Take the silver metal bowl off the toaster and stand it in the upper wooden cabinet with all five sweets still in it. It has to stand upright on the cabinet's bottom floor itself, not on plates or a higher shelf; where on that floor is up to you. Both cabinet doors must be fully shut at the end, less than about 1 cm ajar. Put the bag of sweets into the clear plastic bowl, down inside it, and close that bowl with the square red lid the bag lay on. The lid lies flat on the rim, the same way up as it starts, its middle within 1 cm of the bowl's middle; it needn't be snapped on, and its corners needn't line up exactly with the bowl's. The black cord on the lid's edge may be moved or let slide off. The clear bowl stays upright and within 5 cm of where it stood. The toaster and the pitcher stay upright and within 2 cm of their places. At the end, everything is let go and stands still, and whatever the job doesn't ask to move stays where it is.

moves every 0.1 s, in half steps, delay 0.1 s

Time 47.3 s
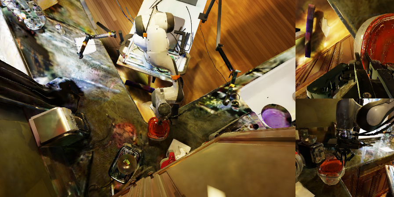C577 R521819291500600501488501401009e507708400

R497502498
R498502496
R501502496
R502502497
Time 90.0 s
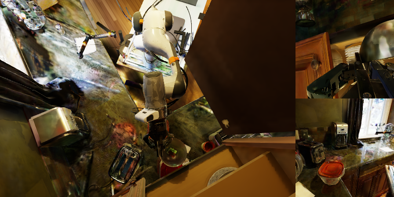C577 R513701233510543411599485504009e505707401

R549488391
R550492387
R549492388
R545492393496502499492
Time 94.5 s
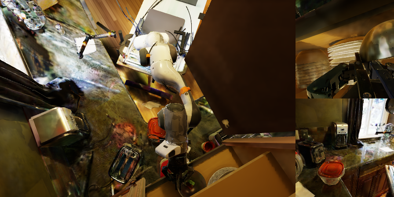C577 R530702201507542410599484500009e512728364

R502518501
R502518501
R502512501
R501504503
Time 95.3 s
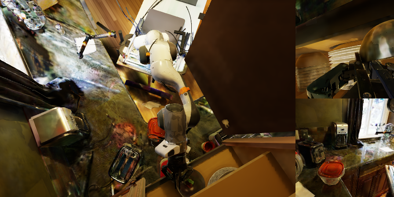C577 R530705202507542410599484501009e512726366

hold
hold
hold
hold
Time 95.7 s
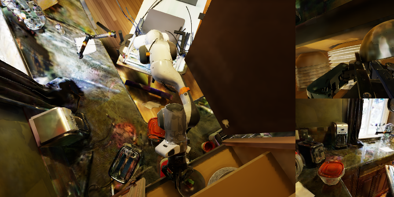C577 R530705202508542409599484501009e512726367

R500502500500500500526
R500502500500500500526
R500502500500500500524
R500498500500500500515
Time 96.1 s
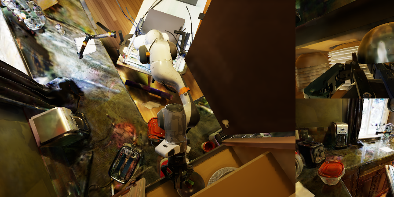C577 R530706201508542409599484501024e512726367

R500496500500500500506
R500494500
R500496500
hold
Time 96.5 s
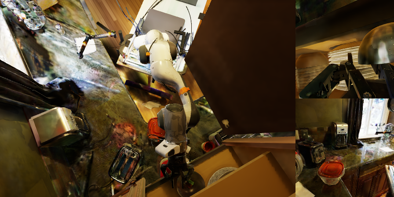C577 R530706202508542409599484501034e512726367

hold
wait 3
R498478518
R497456537
R494448563
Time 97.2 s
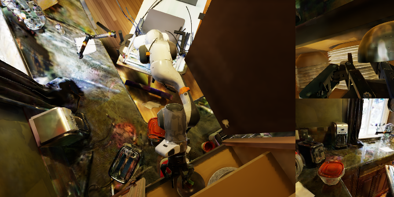C577 R530704202508541409599484501034e512725368

R493452582
R492466591
R493484589
R494498580507500500500
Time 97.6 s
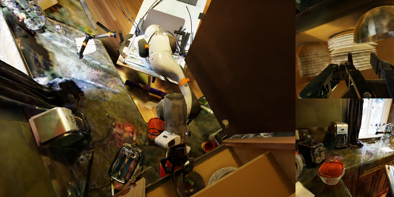C577 R530694212508539408599484501034e510719376

R495508569
R495512557
R495514547
R495512540
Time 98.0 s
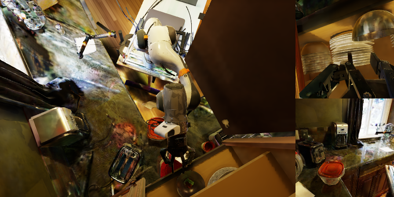C577 R529692219508541409599484501034e509714384

R495510533
R495506528
R497506527
R497504527
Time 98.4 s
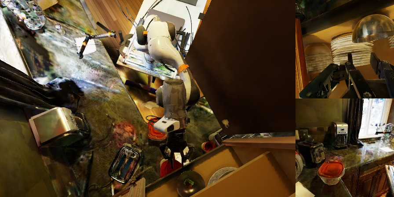C577 R529692224508542410599484501034e509712388

R497504519
R498506513
R497506508
R498508503
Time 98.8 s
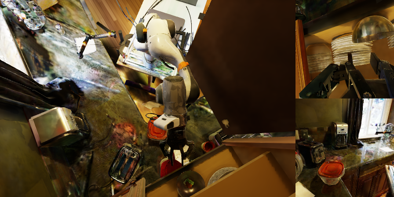C577 R529692226508543410599484501034e508711391

R498506503
R498506503
R498504503
R498502503
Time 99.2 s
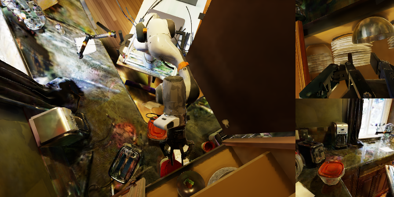C577 R529693226508542410599484501034e508710391

hold
hold
hold
hold
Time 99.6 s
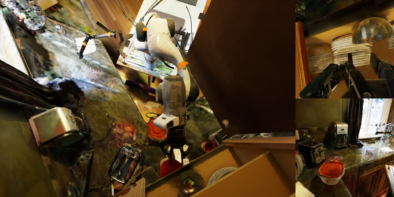C577 R529693227508542410599484501034e508710392

hold
hold
hold
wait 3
R484502520501496503466
